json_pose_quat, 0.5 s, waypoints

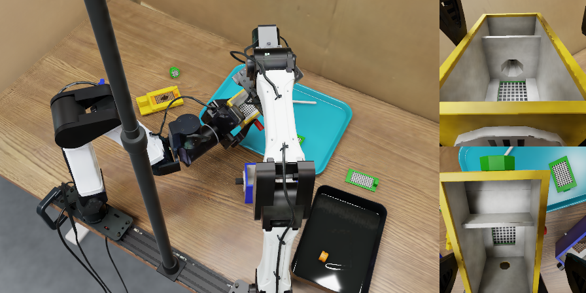R 371 -15 267, 36 24 -90, -31 -88 -36, 89. L 360 23 210, 96 -29 0, -27 -89 -38, 70. Camera -259 -285 1067, 48 29 -83, 51 -86 -1
{"right": {"position": [0.371, -0.015, 0.267], "rotation": [0.156, -0.958, 0.187, -0.155], "gripper": 0.089}, "left": {"position": [0.360, 0.023, 0.210], "rotation": [0.032, -0.665, 0.236, -0.708], "gripper": 0.070}}

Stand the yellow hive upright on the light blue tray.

{"right": {"position": [0.369, -0.016, 0.285], "rotation": [0.168, -0.953, 0.185, -0.168], "gripper": 0.090}, "left": {"position": [0.407, 0.036, 0.139], "rotation": [0.033, -0.759, 0.088, -0.644], "gripper": 0.029}}
